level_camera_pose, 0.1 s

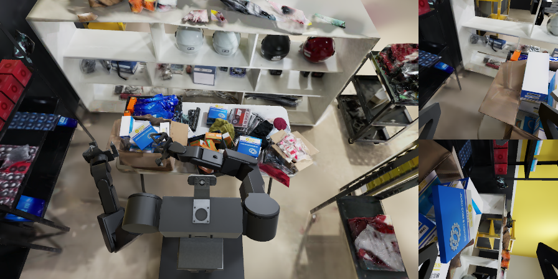R -243 1031 580, -86 18 48, -15 -98 10, 99. L -507 1037 553, -31 33 89, 95 -1 33, 99. Camera 1439, 2 87 50, 100 -2 0
R439758395414518548485402510099 L373759388469533589595499533099

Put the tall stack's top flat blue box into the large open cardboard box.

R441759396415519549484402511100
